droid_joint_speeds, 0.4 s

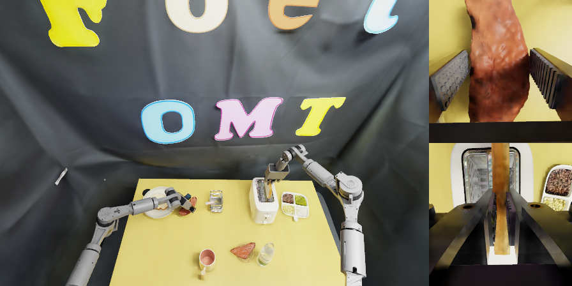R joints 5 57 -8 -46 107 68 27, 671 -353 248, 25 -2 -97, -2 -100 1, 8. L joints 8 81 -3 -56 -84 52 -25, 625 105 51, 26 -22 -94, -63 -78 0, 57. Camera -51 -6 1287, 70 -3 -71, -1 -100 3

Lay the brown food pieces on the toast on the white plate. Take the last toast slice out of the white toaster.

[0.09, -0.01, 0.01, 0.04, 0.02, 0.11, -0.04, 0.98, -0.05, -0.04, -0.02, -0.07, -0.01, 0.06, -0.03, 0.40]
